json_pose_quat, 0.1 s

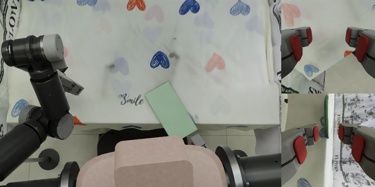R 118 -190 11, 91 40 -11, 11 3 99, 54. L 368 246 98, 8 -8 -99, -75 -67 0, 90. Camera 81 16 1173, 19 -2 -98, -11 -99 0
{"right": {"position": [0.118, -0.190, 0.011], "rotation": [0.358, 0.411, 0.623, 0.561], "gripper": 0.054}, "left": {"position": [0.368, 0.246, 0.098], "rotation": [0.022, 0.911, -0.408, 0.054], "gripper": 0.090}}

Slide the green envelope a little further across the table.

{"right": {"position": [0.118, -0.189, 0.011], "gripper": 0.055}, "left": {"position": [0.368, 0.245, 0.098], "gripper": 0.089}}
